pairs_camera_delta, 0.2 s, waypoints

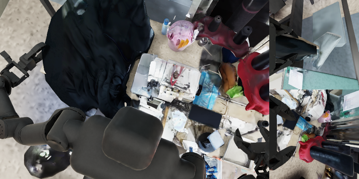R 471 155 1014, -6 -69 72, 100 -6 2, 94. L -469 -223 1276, 62 -70 35, 17 -32 -93, 60. Camera 1228, 0 -20 -98

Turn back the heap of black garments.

L: position x=+0 y=+1 z=+1 grip=-41
